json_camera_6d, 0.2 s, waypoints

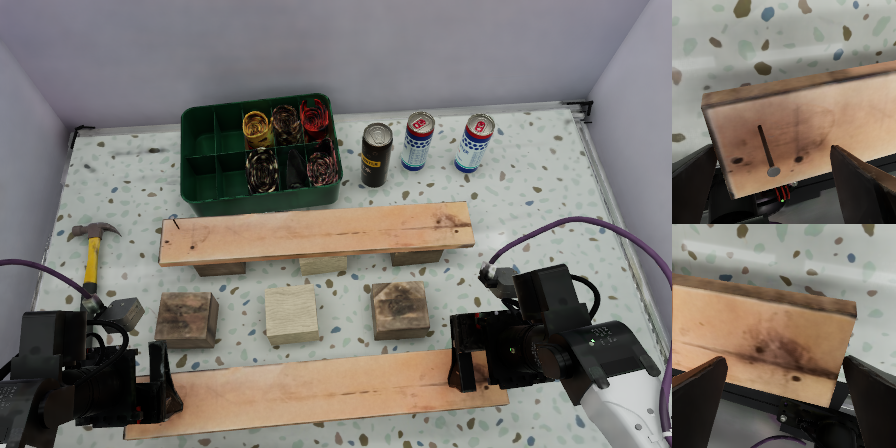R 211 219 734, -29 22 93, 95 -2 30, 85. L -267 256 712, 25 16 96, 96 -14 -23, 83. Camera 872, -1 -47 -88
{"right": {"position": [0.211, 0.219, 0.734], "rotation": [-0.083, -0.975, 0.208, 0.953, -0.016, 0.303], "gripper": 0.085}, "left": {"position": [-0.267, 0.256, 0.712], "rotation": [-0.095, -0.977, 0.190, 0.964, -0.138, -0.226], "gripper": 0.083}}

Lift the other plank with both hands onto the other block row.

{"right": {"position": [0.203, 0.217, 0.718], "rotation": [-0.087, -0.974, 0.211, 0.938, -0.009, 0.346], "gripper": 0.084}, "left": {"position": [-0.258, 0.256, 0.702], "rotation": [-0.092, -0.972, 0.215, 0.950, -0.151, -0.273], "gripper": 0.081}}
